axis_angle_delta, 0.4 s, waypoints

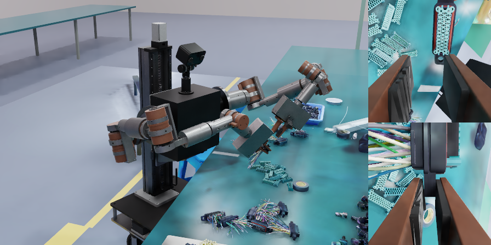R 523 8 144, 14 75 -65, 42 55 72, 8. L 502 106 186, -35 -48 -80, -44 -67 59, 23. Base. Camera 1444 -1397 861, -66 67 -34, 71 70 0

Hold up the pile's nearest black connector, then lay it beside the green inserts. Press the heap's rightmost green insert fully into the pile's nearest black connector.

right position: 0.0 -0.3 -0.4; rotation: 0.20 -0.77 -0.61 0.5; gripper: 0.0
left position: 0.6 7.5 4.9; rotation: 0.85 -0.49 0.20 14.6; gripper: 2.3
base: 0.0 0.0 0.0
